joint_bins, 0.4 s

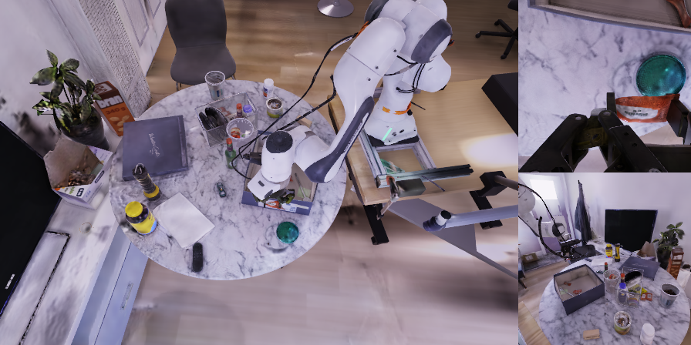R joints 41 27 -9 -112 7 141 -52, 529 340 176, 2 2 -100, -98 18 -1, 49. Camera 639 800 1136, -7 -53 -85, -99 13 0

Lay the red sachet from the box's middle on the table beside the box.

123 178 137 170 128 135 133 28
